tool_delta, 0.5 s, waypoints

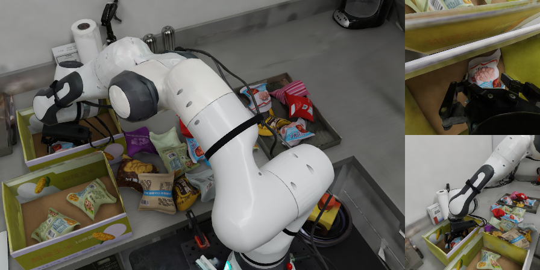R -467 1061 812, -25 94 -25, -96 -27 -6, 88. Camera 1103, -1 76 65, 100 1 0

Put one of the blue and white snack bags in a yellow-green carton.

R501498499500500500500
